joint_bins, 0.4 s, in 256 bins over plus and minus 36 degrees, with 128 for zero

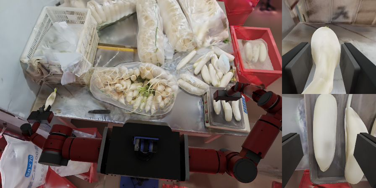R joints 22 62 88 68 -18 31 -13, 465 -542 215, 17 -11 -98, -2 -99 11, 59. L joints -85 -74 25 -76 -77 63 79, 342 778 81, 92 8 -38, 8 -100 0, 31. Camera -104 13 1317, 45 3 -89, 9 -100 1

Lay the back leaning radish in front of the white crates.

128 128 128 128 128 128 128 187 126 130 129 142 123 125 140 1
